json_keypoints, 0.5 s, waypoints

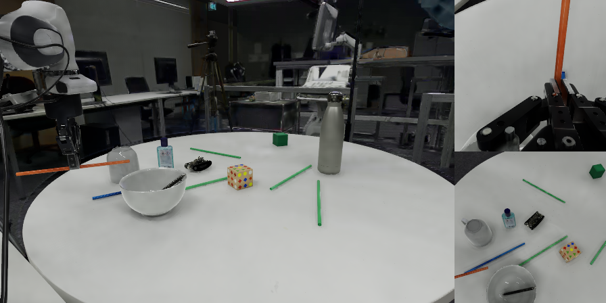R 320 129 115, 1 0 -100, 56 83 1, 8. Camera 54 -564 326, 74 61 -28, 63 -78 -2
{"arm": {"points": [318.6, 128.8, 234.6, 312.3, 117.6, 114.5, 327.7, 140.5, 114.7]}}

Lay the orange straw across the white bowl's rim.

{"arm": {"points": [367.0, 39.8, 251.5, 369.7, 26.7, 131.4, 363.5, 53.8, 131.5]}}
